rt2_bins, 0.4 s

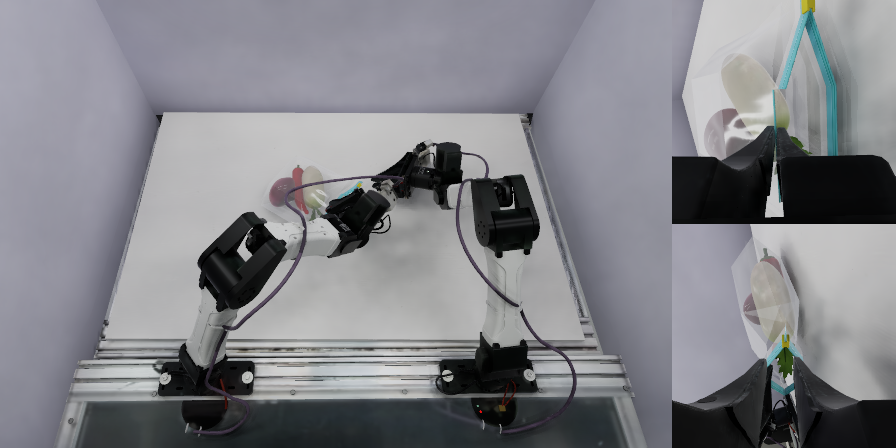R 486 -89 64, 41 87 -27, -14 -23 -96, 23. L 407 23 76, 87 6 -49, -39 -53 -75, 4. Camera -170 29 967, 50 -1 -86, -1 -100 0

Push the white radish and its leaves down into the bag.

0 133 124 127 129 130 134 186 123 126 129 137 123 126 174
